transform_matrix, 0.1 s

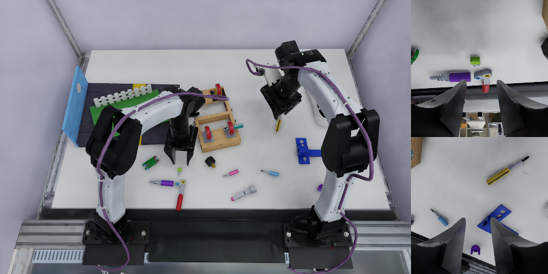R 360 -208 138, 16 17 -97, 60 -80 -4, 35. L 230 114 55, -18 -1 -98, -10 -99 2, 43. Camera -181 12 955, 48 2 -88, 1 -100 -2
right matrix: 0.786 0.598 0.158 0.360 0.576 -0.800 0.166 -0.208 0.226 -0.039 -0.973 0.138; gripper: 0.035
left matrix: 0.978 -0.099 -0.183 0.230 -0.102 -0.995 -0.006 0.114 -0.181 0.025 -0.983 0.055; gripper: 0.043

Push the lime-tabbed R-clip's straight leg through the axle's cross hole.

right matrix: 0.784 0.585 0.205 0.364 0.564 -0.811 0.156 -0.219 0.258 -0.007 -0.966 0.151; gripper: 0.036
left matrix: 0.973 -0.097 -0.210 0.225 -0.097 -0.995 0.012 0.120 -0.210 0.009 -0.978 0.057; gripper: 0.042
